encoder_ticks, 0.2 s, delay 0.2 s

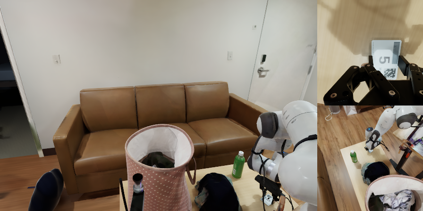R joints -43 80 -10 -87 37 164 11, 476 322 13, 0 0 -100, 0 100 0, 52. Camera -488 -64 953, 43 82 -37, 89 -46 0
1564,2955,1937,1054,2468,3912,2175,52

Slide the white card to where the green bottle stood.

1565,2941,1938,1038,2469,3911,2173,12
